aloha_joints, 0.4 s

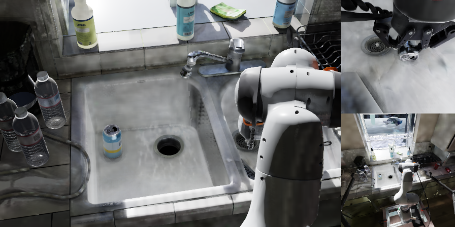R joints -14 37 -12 -117 -4 163 5, 554 -283 -176, 8 -17 -98, -42 -90 12, 56. Camera -261 239 890, 70 -12 -71, -17 -99 0
[-0.243, 0.641, -0.208, -2.046, -0.066, 2.838, 0.086, 0.64]

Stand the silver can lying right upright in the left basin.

[-0.232, 0.573, -0.218, -2.076, -0.075, 2.797, 0.080, 0.63]
